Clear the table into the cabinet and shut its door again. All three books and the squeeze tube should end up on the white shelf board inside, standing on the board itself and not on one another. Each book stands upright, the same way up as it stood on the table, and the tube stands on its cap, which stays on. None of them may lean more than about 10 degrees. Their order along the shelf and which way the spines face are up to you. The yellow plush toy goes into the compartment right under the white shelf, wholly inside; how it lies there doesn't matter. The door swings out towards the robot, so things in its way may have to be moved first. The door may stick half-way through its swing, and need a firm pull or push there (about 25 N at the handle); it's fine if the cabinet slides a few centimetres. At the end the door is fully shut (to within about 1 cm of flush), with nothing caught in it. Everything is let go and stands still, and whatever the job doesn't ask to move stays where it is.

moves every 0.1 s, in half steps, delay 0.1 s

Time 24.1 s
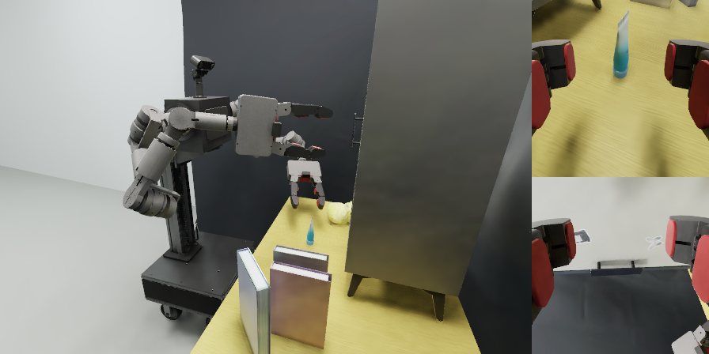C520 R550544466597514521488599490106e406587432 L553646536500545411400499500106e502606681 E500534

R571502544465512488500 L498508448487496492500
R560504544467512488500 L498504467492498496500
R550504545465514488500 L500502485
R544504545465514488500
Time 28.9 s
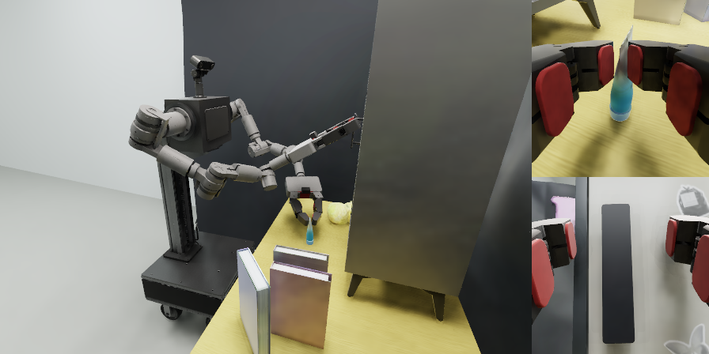C520 R589541509579447470465501406106e452589495 L552654511504537407400504498022e501603664 E500534

L500498500500500500483
hold
hold
hold
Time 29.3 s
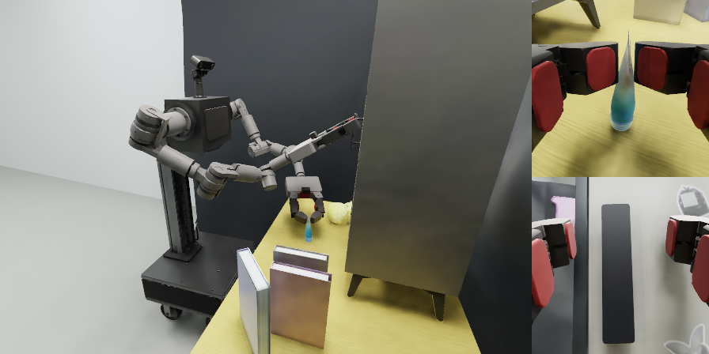C520 R589541509579447470465501406106e452589495 L552654511504537407400504498002e501603664 E500534

L500492500
L500484500
L500474500
L500470500
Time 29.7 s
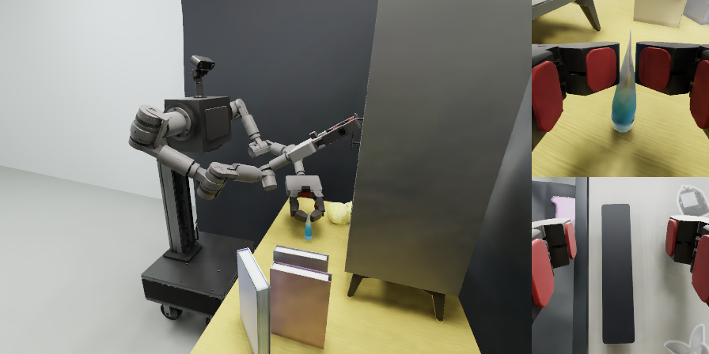C520 R589541509579447470465501406106e452589495 L552651511504537407400503497002e502603665 E500534

L501474502
L501478502e516492518
L500488500e515492514
L502496499
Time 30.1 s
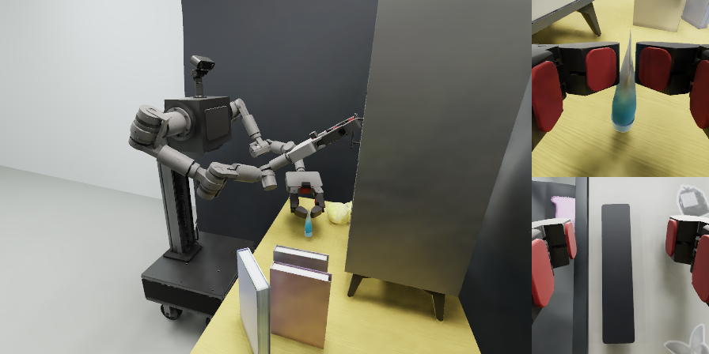C520 R589541509579447470465501406106e452589495 L552647511504537407400504498002e504602667 E500534

hold
hold
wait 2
R500500500500502500460
R500500500500502500460
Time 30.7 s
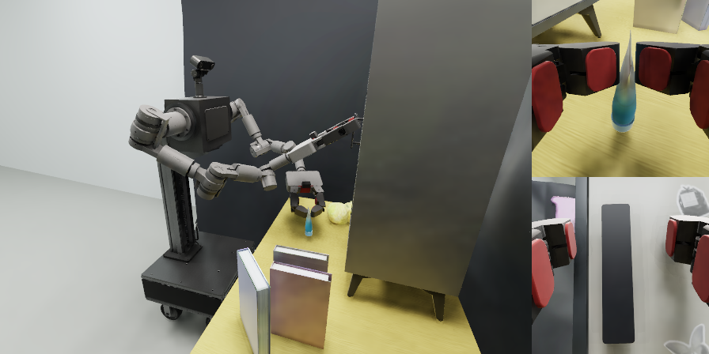C520 R589541509579447470465501406106e452589495 L552646511504537407400504498002e504601668 E500534

R498500501500500500460
R500500500500500500460
R500500500500500500475
R500500500500500500495
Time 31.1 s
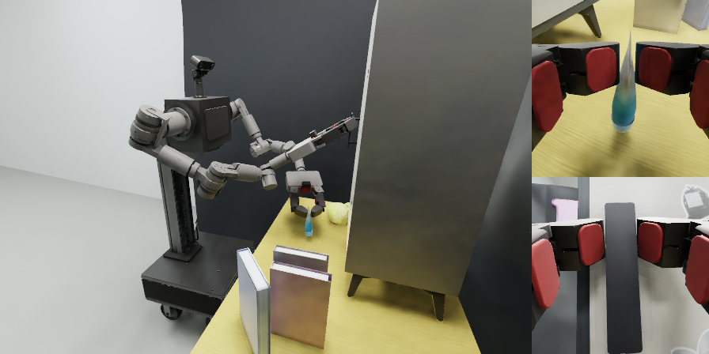C520 R589540510579446470466501406015e452588496 L552646511504537407400504498002e504601668 E500534

R500500500498500501493
R500500500498502501493
R500502500500502500494
R500500500
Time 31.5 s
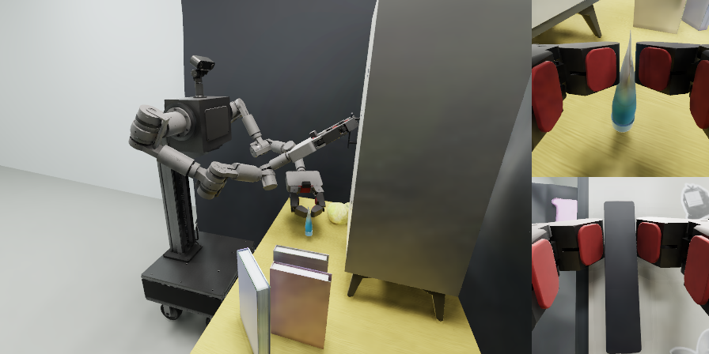C520 R589540510579446470466501406015e452588496 L552646511504537407400504498002e504601668 E500534

hold
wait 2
R492502502500496500494 L506492506502498499498
R484502503500494500494 L514488510
R465500507500486500495 L532470521501494497498
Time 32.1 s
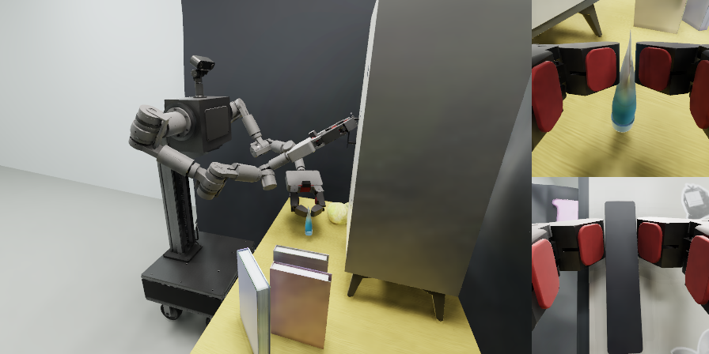C520 R588540511579446471467502406014e451589493 L553645512504538407400504497002e505601669 E500534

R448500508498480501495 L544454532501490497498
R441502505498478501496 L559436546503484497498
R438502503500478500496 L568426556505480496498
R435502502500478500497 L572416561505476496498
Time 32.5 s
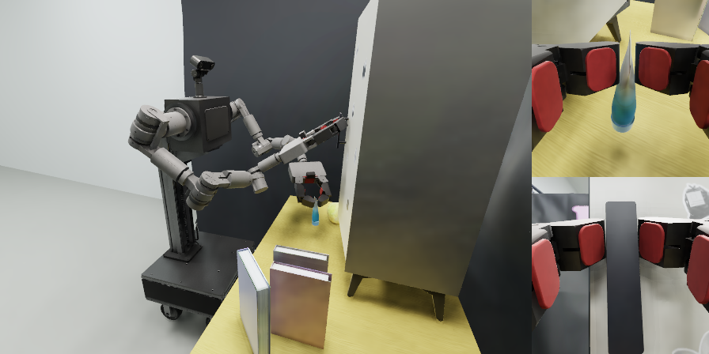C520 R579540512582446481479501402013e446593478 L561636518511539408401504490002e507601674 E500534

R435502500498478501497 L573414565506474498498
R437504495498478501497 L574412566506470498498
R437502493498478501497 L573414569506468498498
R436502491498478501497 L571410572504466499498
